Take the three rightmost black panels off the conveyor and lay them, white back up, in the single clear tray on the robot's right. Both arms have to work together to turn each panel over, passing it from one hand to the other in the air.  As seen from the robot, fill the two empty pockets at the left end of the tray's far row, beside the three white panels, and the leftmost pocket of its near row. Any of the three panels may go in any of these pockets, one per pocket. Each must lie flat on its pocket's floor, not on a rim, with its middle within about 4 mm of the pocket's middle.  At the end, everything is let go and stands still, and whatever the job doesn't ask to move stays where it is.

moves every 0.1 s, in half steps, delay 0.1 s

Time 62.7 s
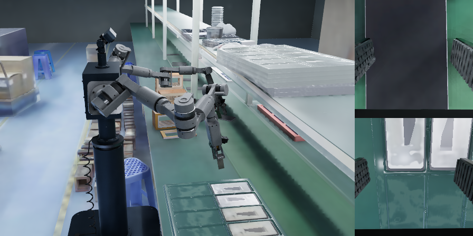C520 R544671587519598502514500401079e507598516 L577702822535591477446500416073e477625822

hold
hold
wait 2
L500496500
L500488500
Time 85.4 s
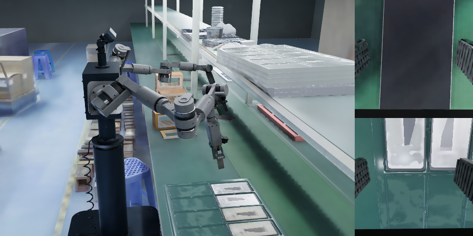C520 R544671587519598502514500401079e507598516 L579699824537591480446503416079e477617825

L500500506495506491500
L501498504495504491500
hold
hold
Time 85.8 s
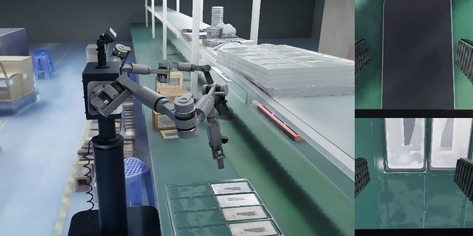C520 R544671587519598502514500401079e507598516 L579698824541588476443504418079e475619828

hold
hold
L500508500
L500516500501500499500
L500520500
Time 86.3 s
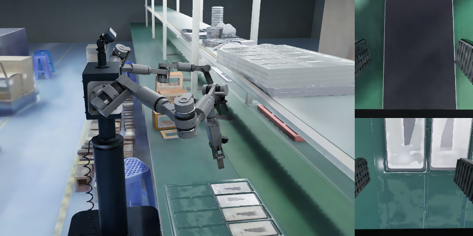C520 R544671587519598502514500401079e507598516 L579699825542587476443504418079e474619828

L499522499503500500500
L499516499
L499512499
L501508501503500497500
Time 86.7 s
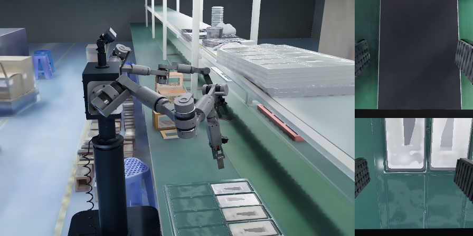C520 R544671587519598502514500401079e507598516 L579702825542588477443505418079e474621828

L501506501
L500506506
L504504507501500499500
L506502506
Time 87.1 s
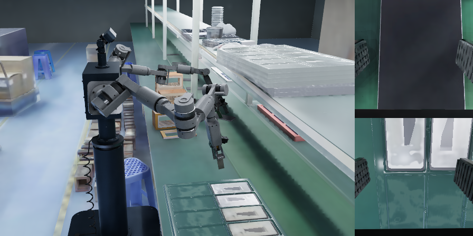C520 R544671587519598502514500401079e507598516 L580703825544587478444507418081e473621828

L503502506
L501502504
hold
hold
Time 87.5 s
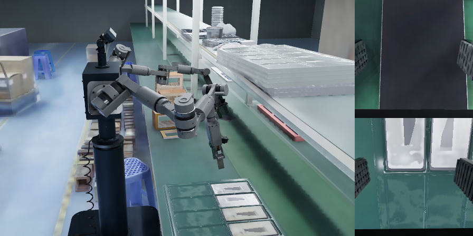C520 R544671587519598502514500401079e507598516 L580703825544587478444507418083e475621826

hold
L499500501494502506500
L497500500486502511500
L500496494487500507500
L500494483493500501500
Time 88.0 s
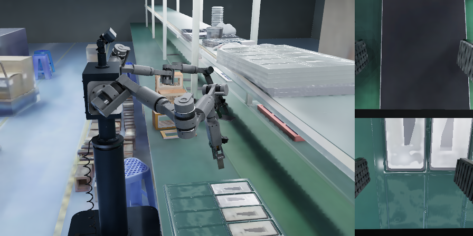C520 R544671587519598502514500401079e507598516 L579704826539588472443499418081e482619819

L496500487
L495502491e475510529
L490502496
L490502493
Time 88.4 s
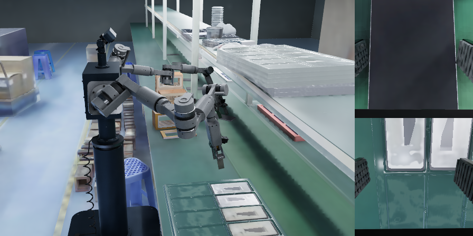C520 R544671587519598502514500401079e507598516 L579704823539587470443498418081e481620820

L490502493
L492502494
L494502497
L496502499503500500500
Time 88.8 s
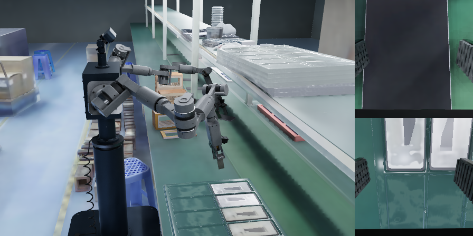C520 R544671587519598502514500401079e507598516 L578704822539587471443498418081e477621824

L499504499
L499504501501500499500
L500502500
L499504501
